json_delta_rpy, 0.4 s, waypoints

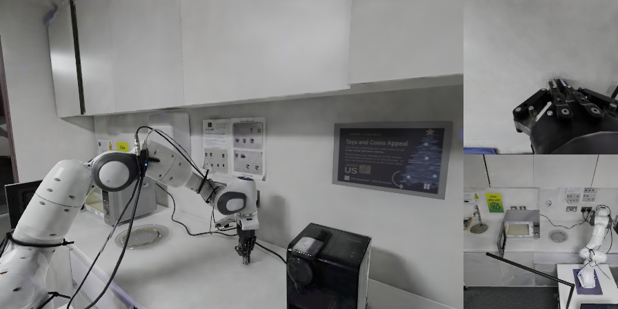R -257 -626 13, -1 0 -100, 6 -100 0, 10. Camera -760 80 555, 63 -77 -13, -78 -63 -1

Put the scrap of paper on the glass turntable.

{"arm": {"position": {"x": 2.0, "y": 2.5, "z": 53.5}, "rotation": {"roll": 0.4, "pitch": -0.3, "yaw": 0.4}, "grip": 0.00}}
